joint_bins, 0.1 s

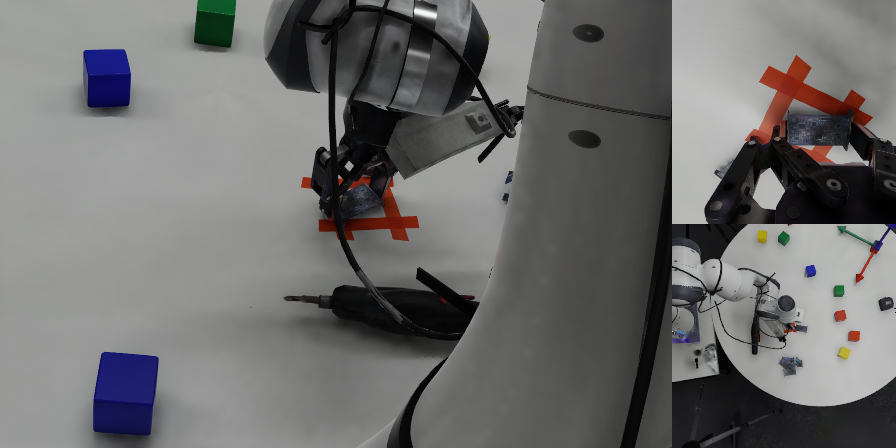R joints -3 31 -6 -123 8 154 -43, 555 -89 9, 0 0 -100, -47 88 0, 64. Camera -121 205 701, 65 -27 -71, -19 -96 20

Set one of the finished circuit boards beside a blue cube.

129 122 127 127 127 124 129 72
